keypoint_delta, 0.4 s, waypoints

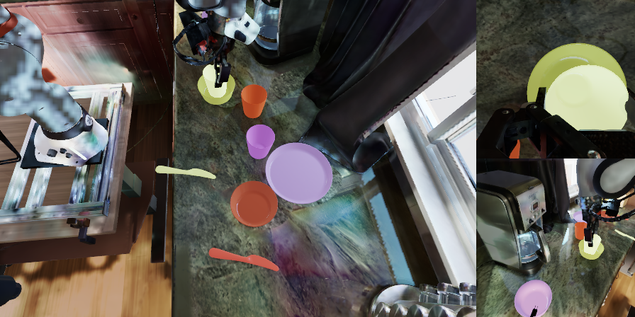R -73 594 583, -22 97 -7, -31 -1 95, 77. Camera 676, 0 89 45, 100 0 0

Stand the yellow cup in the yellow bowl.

R499507499495498514506500483
